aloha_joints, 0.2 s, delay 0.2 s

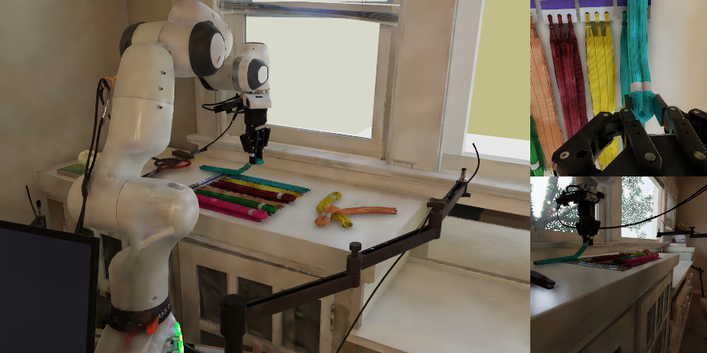R joints -3 19 -2 -96 0 116 103, 652 -57 72, 0 -1 -100, 95 -30 0, 30. Camera -790 -459 513, 92 24 -32, 25 -97 1
[-0.054, 0.331, -0.034, -1.679, 0.004, 2.020, 1.801, 0.34]

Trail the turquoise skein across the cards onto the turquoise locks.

[-0.120, 0.325, -0.057, -1.740, 0.022, 2.071, 1.696, 0.00]
